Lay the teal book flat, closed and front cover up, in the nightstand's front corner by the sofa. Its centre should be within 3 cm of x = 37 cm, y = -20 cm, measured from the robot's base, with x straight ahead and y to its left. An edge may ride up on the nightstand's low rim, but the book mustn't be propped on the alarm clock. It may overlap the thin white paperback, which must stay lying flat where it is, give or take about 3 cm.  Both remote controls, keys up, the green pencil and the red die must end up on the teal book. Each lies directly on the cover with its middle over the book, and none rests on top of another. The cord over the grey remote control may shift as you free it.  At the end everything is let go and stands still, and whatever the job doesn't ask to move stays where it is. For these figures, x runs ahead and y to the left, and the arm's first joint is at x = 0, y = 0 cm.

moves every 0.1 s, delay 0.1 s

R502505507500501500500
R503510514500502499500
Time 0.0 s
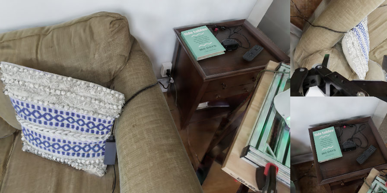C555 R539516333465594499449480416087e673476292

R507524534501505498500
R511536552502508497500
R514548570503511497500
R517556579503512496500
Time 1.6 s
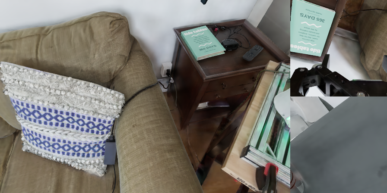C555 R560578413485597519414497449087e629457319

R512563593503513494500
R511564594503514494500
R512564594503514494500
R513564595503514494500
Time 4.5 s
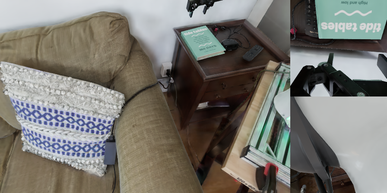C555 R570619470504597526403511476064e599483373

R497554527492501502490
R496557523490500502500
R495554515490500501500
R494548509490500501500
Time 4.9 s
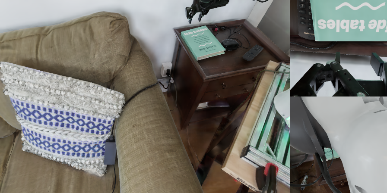C555 R571635476505598520403510477054e598494381

R495537500489500501500
R495527494487500500500
R497515489487500501500
R498507487488500501500
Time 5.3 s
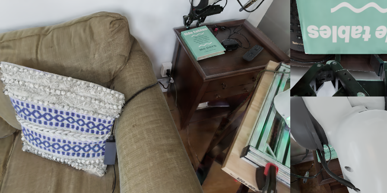C555 R571645476508599512403510477054e597502386

R498503485489500501500
R499501483490500501500
R499499481490500500500
R499497478490500500500
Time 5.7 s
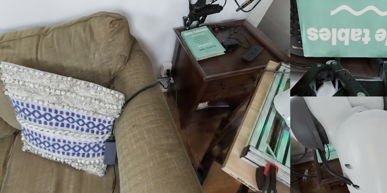C555 R572645474509599507403511478054e597503387

R500496477489500499500
R500494476489500499500
R500493474491500500500
R500492473492500500500
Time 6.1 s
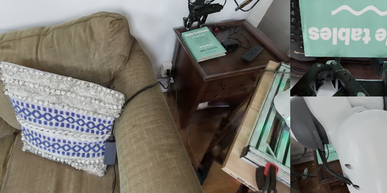C555 R573645471512599502403512477054e597503387

R501492470493500501500
R502491466493500501500
R503491463493500501500
R504491461494500501500
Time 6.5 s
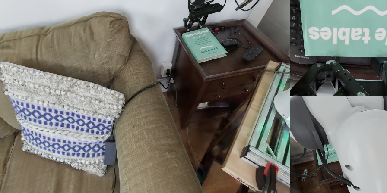C555 R573645469513599500404512477054e596502386

R504491459496500502500
R505491457497500502500
R506492457499500503500
R507492456
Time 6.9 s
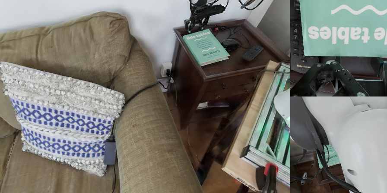C555 R574645463512599500404512476054e597499384

R508492456500501502500
R508491456500501502500
R508491458501500501500
R508491459
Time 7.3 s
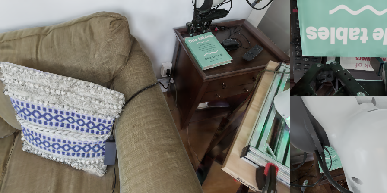C555 R575645456510599502403511476054e597494382

R507491467
R506491473
R505491480
R505492483
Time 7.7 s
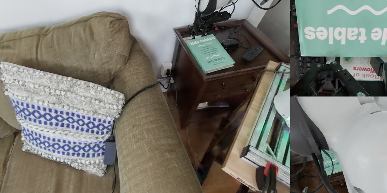C555 R575644451510599503403511476054e596492379

R505493484
R505494485
R504494487
R503495491
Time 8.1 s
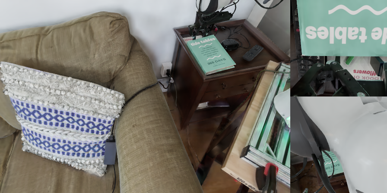C555 R576644448510599502403511476054e597490378

R501496495
R500498499
hold
R499501502
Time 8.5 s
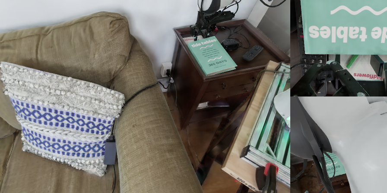C555 R577642447510599502403510477054e597488377

R498501502
R498501502
R498501502
R498501502
R498501502
R498501502
R498501502
R499502504501506501471
R499503506501511501471
R499505511501525502474
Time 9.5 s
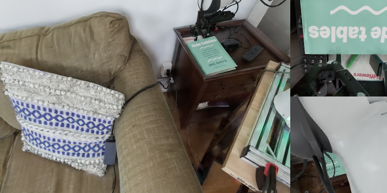C555 R577642447510599502403510479042e597489377

R499507516500536503484
R500510518500539503494
R502511518499536503500
R502516511499525502500
